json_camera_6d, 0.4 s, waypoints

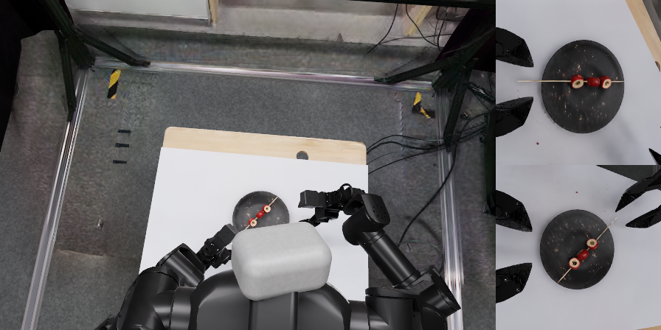R 179 166 1403, -46 27 84, -1 -95 30, 46. L -53 262 1433, 37 -10 92, 70 68 -21, 43. Camera 1509, 1 -30 -95
{"right": {"position": [0.179, 0.166, 1.403], "rotation": [-0.885, -0.132, -0.446, -0.011, -0.952, 0.305], "gripper": 0.046}, "left": {"position": [-0.053, 0.262, 1.433], "rotation": [0.604, -0.730, -0.320, 0.705, 0.677, -0.214], "gripper": 0.043}}

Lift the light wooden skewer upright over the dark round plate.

{"right": {"position": [0.179, 0.166, 1.403], "rotation": [-0.886, -0.132, -0.445, -0.011, -0.952, 0.305], "gripper": 0.045}, "left": {"position": [-0.050, 0.264, 1.457], "rotation": [0.597, -0.731, -0.330, 0.708, 0.674, -0.213], "gripper": 0.020}}
